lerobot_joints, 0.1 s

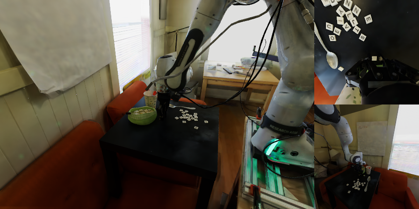R joints -15 30 9 -132 -11 161 0, 515 -40 18, 0 1 -100, -7 100 1, 36. Camera 181 659 518, 42 -78 -47, -88 -48 0
{"j1.pos": -15.4, "j2.pos": 29.7, "j3.pos": 9.3, "j4.pos": -131.8, "j5.pos": -11.2, "j6.pos": 161.1, "j7.pos": 0.2, "grip.pos": 41}

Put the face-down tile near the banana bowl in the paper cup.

{"j1.pos": -15.0, "j2.pos": 30.9, "j3.pos": 9.2, "j4.pos": -130.5, "j5.pos": -12.1, "j6.pos": 161.3, "j7.pos": 1.6, "grip.pos": 41}
